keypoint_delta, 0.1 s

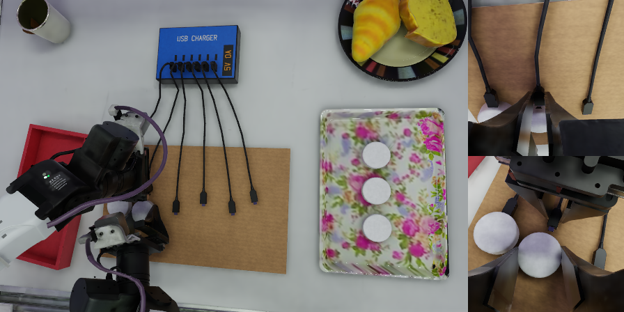R -321 681 -35, -23 39 89, 97 -2 25, 48. L -314 676 21, 3 98 21, 100 -1 -9, 12. Camera 705, -19 98 11, 98 19 0

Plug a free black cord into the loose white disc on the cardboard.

R500500500513500503487500497 L498501496486502493509502490
